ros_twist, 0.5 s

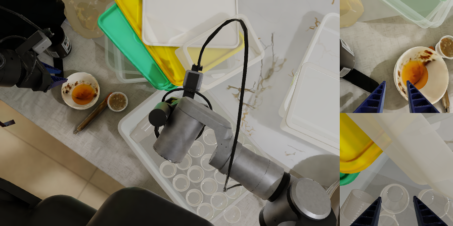R 400 47 58, 45 11 -89, 23 -97 0, 47. L 324 391 75, 44 -41 -80, -41 -88 22, 33. Camera 147 -19 1065, 21 10 -97, 44 -90 0

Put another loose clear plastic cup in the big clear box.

right_twist: {linear: {x: -0.082, y: -0.094, z: 0.057}, angular: {x: 0.05, y: 0.05, z: 0.40}}
right_gripper: {position: 0.048}
left_twist: {linear: {x: 0.000, y: 0.000, z: 0.000}, angular: {x: 0.00, y: 0.00, z: 0.00}}
left_gripper: {position: 0.032}
